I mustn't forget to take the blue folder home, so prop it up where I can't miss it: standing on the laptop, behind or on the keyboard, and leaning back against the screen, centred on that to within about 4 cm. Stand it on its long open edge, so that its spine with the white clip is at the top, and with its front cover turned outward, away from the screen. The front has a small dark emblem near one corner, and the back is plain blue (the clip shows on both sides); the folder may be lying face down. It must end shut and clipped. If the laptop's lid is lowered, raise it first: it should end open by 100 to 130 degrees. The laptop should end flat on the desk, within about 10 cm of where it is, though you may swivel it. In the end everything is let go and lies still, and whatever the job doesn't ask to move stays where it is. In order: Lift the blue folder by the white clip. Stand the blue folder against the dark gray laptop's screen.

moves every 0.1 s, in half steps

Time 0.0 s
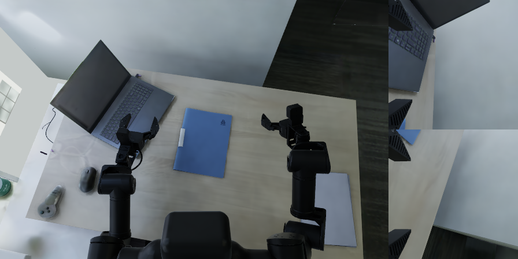C568 R583774385479560577597499526108e590755258 L441776384516529594599497484108e429769237

R482498493494502498500 L502498494500500492500
R463496486486504499500 L503498488499498484500
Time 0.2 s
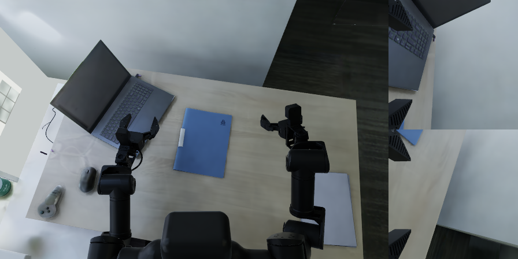C568 R581775383481564575597500525108e589755259 L442776383517528594599493484108e429769237

R439486485484504499493 L503498480499498478492e489498478
R433482485482504497493 L503498478499498474492e481498475
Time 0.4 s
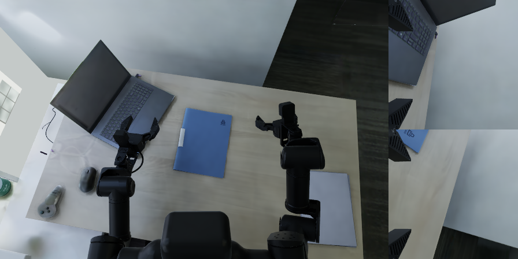C568 R577775381483568572597500523108e586755263 L443775381519527594598486485107e429769235

R427480483480504497489 L499500476497498476488
R433480481478506497492e559434561 L503500476497498474492
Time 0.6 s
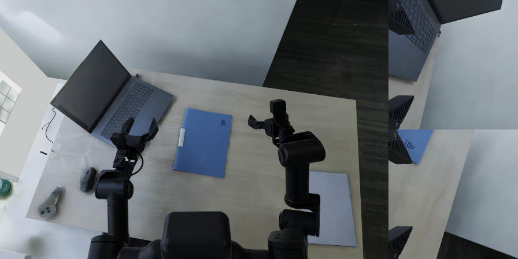C568 R569773381483571569597501523102e586753267 L443775379521526594596477485100e429769233

R439484469472510493491e547430570 L503496478499498474491e493498474
R422476458466510494494e520432583 L501498476499498474494e481496473
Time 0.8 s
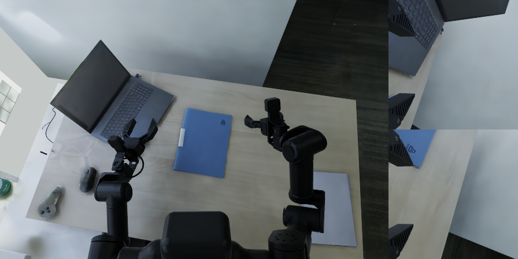C568 R564774380486575565598501521095e589749272 L443774376523523594592464486093e429769230

R414470452462512494492e508432588 L499502476499498476491
R410464448458512494494e508426588 L503500476499498474493
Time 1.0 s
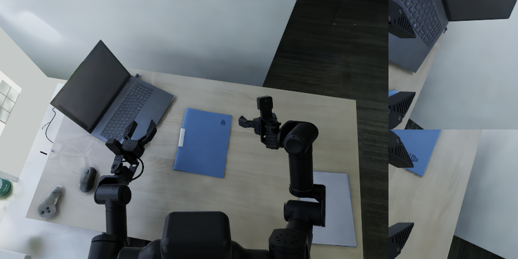C568 R557773378487579561598502519091e590745276 L444774374525522594589456487089e429769227

R409464446456514492491e508420586 L503496476499498474491e493496474
R415472442452516490493e520404583 L501498476497498474494e481494473
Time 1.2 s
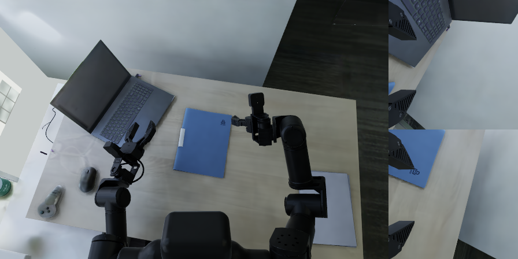C568 R549770375488583554599504517087e591740282 L444773372526519594584447488084e429768225

R421484442449514488491e528390581 L503502476497498476491
R434494447455512486494e523384575 L505500478499498474493
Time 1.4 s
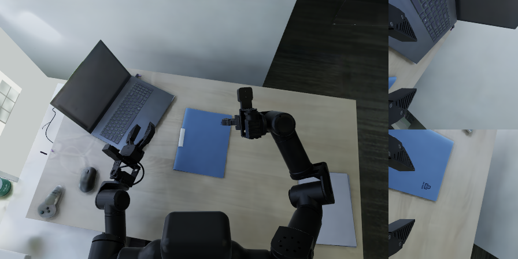C568 R539769369491591540599505512082e593731289 L445773369528518594578439488079e428768223

R446500466471510485492e507408558 L503498478499498474491e489494472
R449498484483506489494 L501498476499496474494e475490471
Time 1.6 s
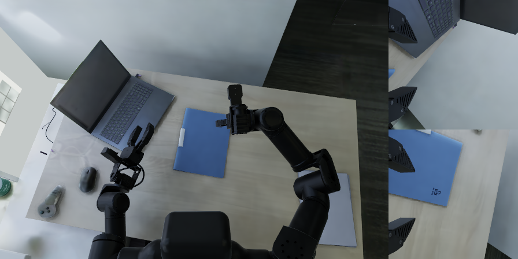C568 R534769366496595531600501508078e593723294 L445771367528514595572431489074e428768220

R444510493496506494492 L505506474497498476491
R438520499504506498494 L509508476495500474493
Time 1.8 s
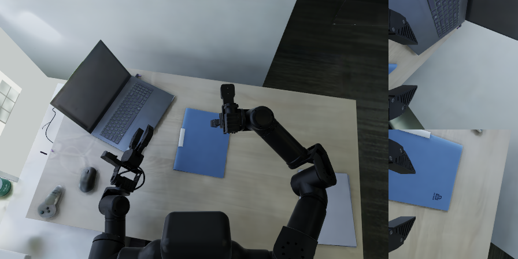C568 R530769366499595531600500505075e590721297 L446772365529513595567426490071e427767218

R434532495506504500492e478500511 L503500478497498474491
R434534495508504500494e479496513 L501496476499498474494e481490475
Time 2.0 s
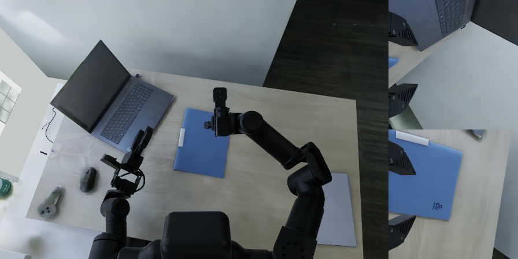C568 R522773366499594533600500502070e587722298 L446771363530510595557418491065e429767215

R440530499510504498491 L503496476499498472491e469488473
R432530497508504500494 L507506476497500476494
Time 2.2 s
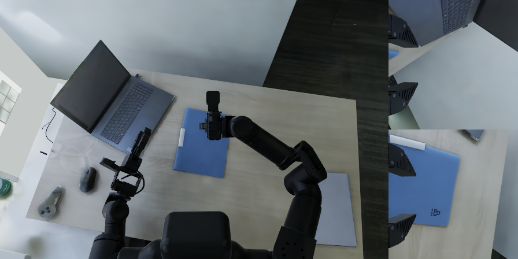C568 R516776366501593537600499500065e584723299 L446770360530507595548413491060e426765213

R432532493508504500492 L511506475497500474491
R434534493508504500494e462504512 L505500476499498472494
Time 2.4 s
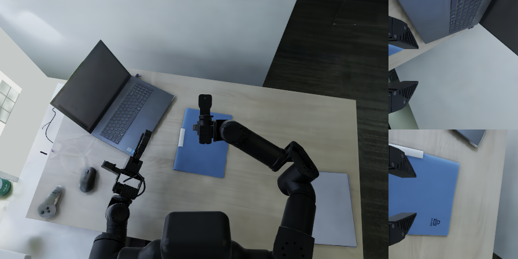C568 R509779366501592540600499498062e579725300 L447771358531505595539408492056e427765210

R434536493506504500491e461498514 L503498476499496474491e477486477
R438530501510504498494 L503498478497496474493e463484478
